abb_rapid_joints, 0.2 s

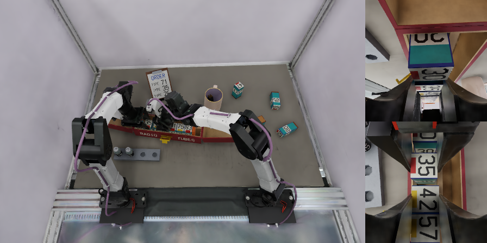R joints 50 122 91 -8 -24 -20, 317 163 93, 13 81 -57, 99 -16 0, 35. L joints -3 103 76 -61 12 -84, 325 219 88, 1 -21 -98, 99 -16 4, 36. Camera -157 10 965, 49 4 -87, 0 -100 -5
T_ROB_R: MoveAbsJ [50.3,122.4,90.9,-7.7,-24.0,-20.1], vmax, fine, tool0;
T_ROB_R: g_MoveTo 35.3;
T_ROB_L: MoveAbsJ [-2.7,103.0,75.9,-61.3,12.1,-83.9], vmax, fine, tool0;
T_ROB_L: g_MoveTo 35.7;

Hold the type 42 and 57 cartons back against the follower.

T_ROB_R: MoveAbsJ [50.4,122.3,91.0,-7.6,-24.1,-19.9], vmax, fine, tool0;
T_ROB_R: g_MoveTo 23.8;
T_ROB_L: g_MoveTo 23.8;
